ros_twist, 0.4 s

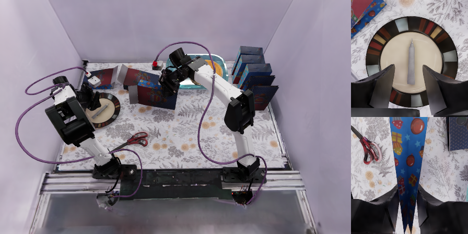R 341 83 186, 3 70 -71, 96 -21 -17, 27. L 339 441 95, 58 -38 -72, -59 -80 -6, 53. Camera -220 27 942, 49 0 -87, 2 -100 1

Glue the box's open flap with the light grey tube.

right_twist: {linear: {x: 0.000, y: -0.002, z: -0.005}, angular: {x: 0.00, y: -0.15, z: 0.25}}
right_gripper: {position: 0.000}
left_twist: {linear: {x: -0.010, y: 0.021, z: -0.028}, angular: {x: -0.06, y: 0.00, z: 0.05}}
left_gripper: {position: 0.053}
